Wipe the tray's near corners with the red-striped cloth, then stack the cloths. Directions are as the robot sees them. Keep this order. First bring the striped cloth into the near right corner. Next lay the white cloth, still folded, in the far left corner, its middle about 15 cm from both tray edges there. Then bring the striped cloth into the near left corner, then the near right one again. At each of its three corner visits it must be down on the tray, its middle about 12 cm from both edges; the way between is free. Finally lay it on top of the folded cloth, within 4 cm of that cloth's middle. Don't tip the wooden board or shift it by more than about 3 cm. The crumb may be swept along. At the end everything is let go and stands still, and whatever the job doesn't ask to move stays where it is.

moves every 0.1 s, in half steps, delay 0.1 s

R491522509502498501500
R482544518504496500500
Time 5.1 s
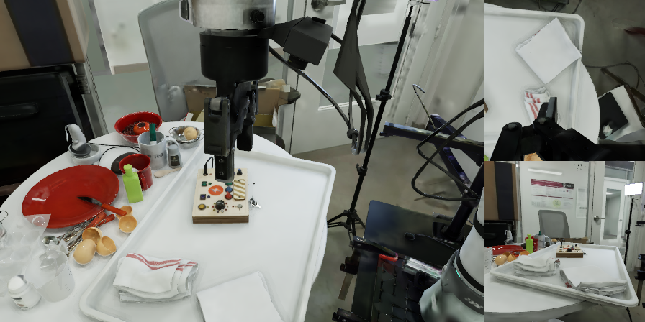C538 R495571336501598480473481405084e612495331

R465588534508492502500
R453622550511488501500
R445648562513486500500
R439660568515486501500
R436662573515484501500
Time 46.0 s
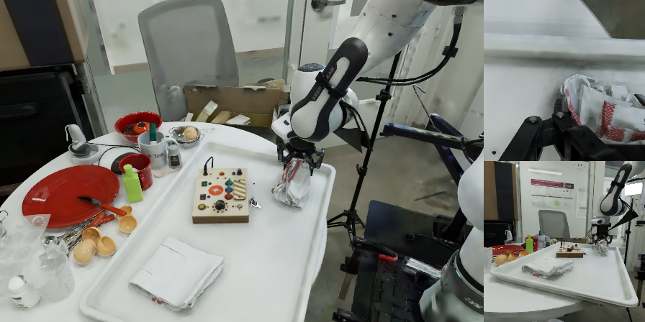C538 R540671454502600503596499471061e582519391

R489502504494496504490
R489502504494496504490
R489502504494496504490
R489502504494498504490
R489502504496498504490
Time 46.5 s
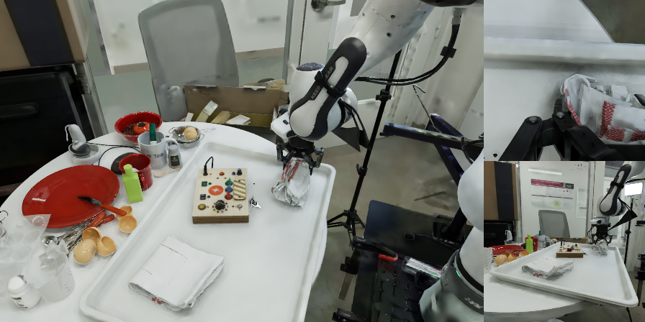C538 R539671454502600502596499471061e582519391

R490502502496498504490
R490502502496498504490
R490502502496498504490
R490502502496498504490
R490502502496498504490
R490502502496498504490
R490502502496498504490
R490478502496498504490
R490454502496498504490
R490412502496498504490
R491372500496496504490
R483344485
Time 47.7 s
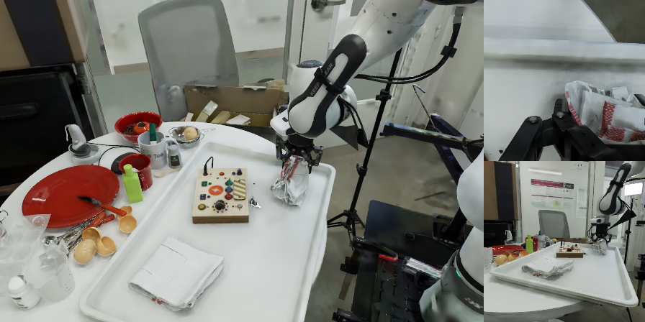C538 R538668455501600501596500470061e583518390

R474330467
R454352435497498501490
R441380408
R448418407
R457444416
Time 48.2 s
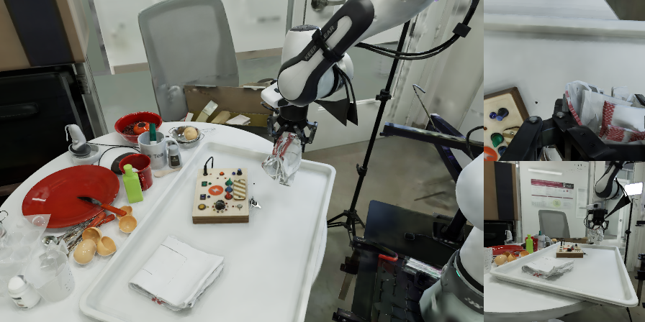C538 R529646450499600501596501471060e585508378

R480460441
R496468462
R504472478
R506472483
R505472485
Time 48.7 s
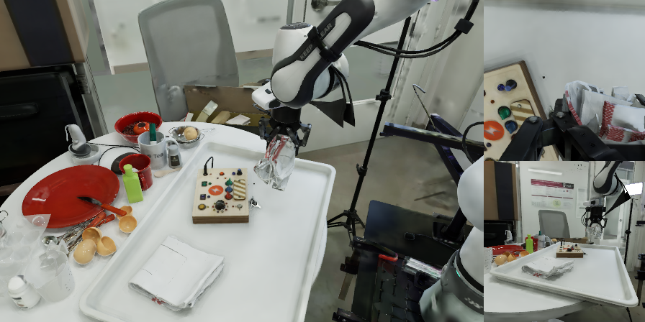C538 R525644443499600501596501472060e584505372

R504474487
R503480490
R502488492
R502498496
hold
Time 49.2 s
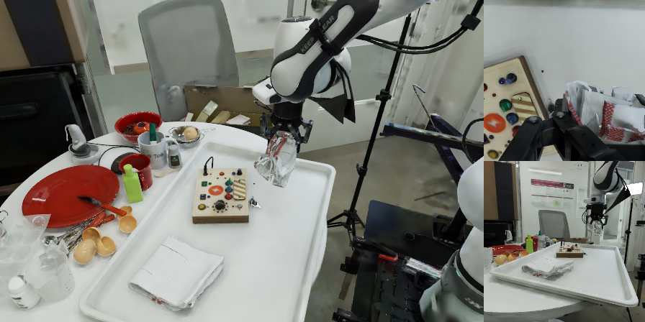C538 R525640441500600500595500470060e585503369

R501506503
R500504504
R497504505
R496504504
R496504504
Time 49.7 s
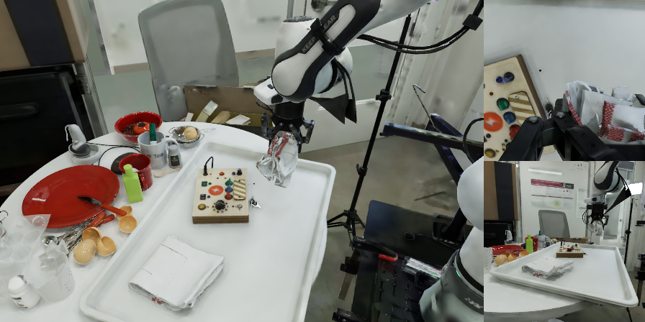C538 R526640441500600500596500471060e585503368

R494504504
R496504504
R496504504
R496502504
R495500506
R495500506
R497500505
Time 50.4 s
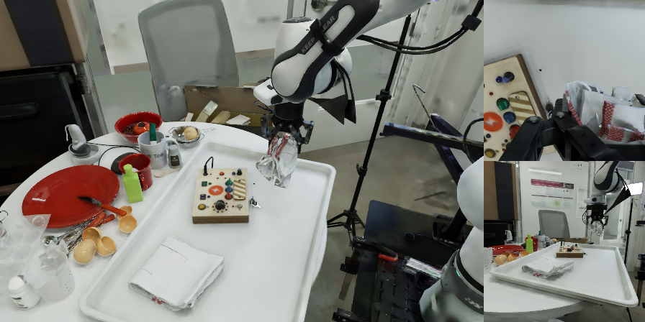C538 R526640441500600500596500471060e585503369

hold
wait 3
R483500480501502498490
R463500462
R430500425501504498490
R405502394501506498490
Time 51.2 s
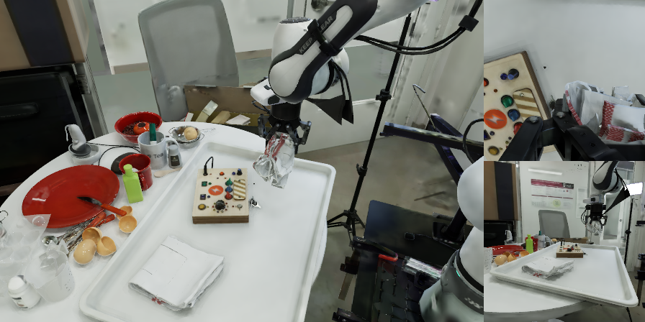C538 R522640439499600500596501471060e584503369

R390502371501508498490
R386504360502510496490
R388502361504510497490
R391504365504510497490
R393504370506508496490
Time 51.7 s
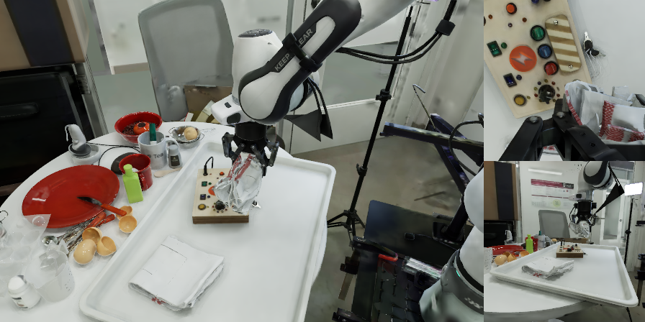C538 R499640415499600498595501468060e577503365

R390506376506508496490
R384506379505508498490
R379508379504508497490
R388524393504508497490
R398540404503508495490
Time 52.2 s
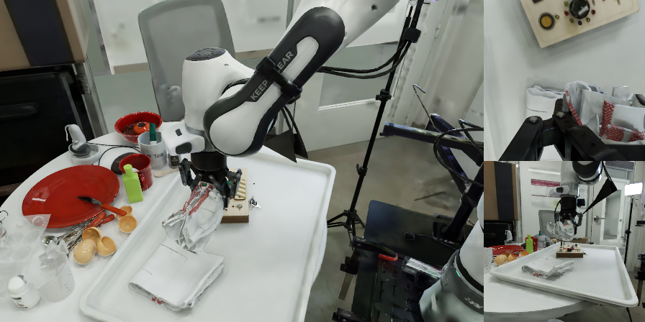C538 R477641388497600498594502465060e568505362

R435574447504508493490
R467604486504506493490
R490610515505504494490
R498606526506504496490
R497586519505504498490
